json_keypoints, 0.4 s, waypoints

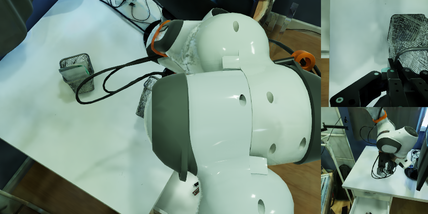R 532 89 127, -9 30 -95, 38 89 25, 5. Camera 38 96 1051, 44 3 -90, 7 -100 0
{"arm": {"points": [542.9, 52.6, 241.3, 527.4, 77.7, 124.3, 536.8, 99.7, 130.3]}}

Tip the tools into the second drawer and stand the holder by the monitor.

{"arm": {"points": [578.1, 141.5, 256.0, 613.8, 144.5, 141.0, 618.5, 163.6, 144.7]}}
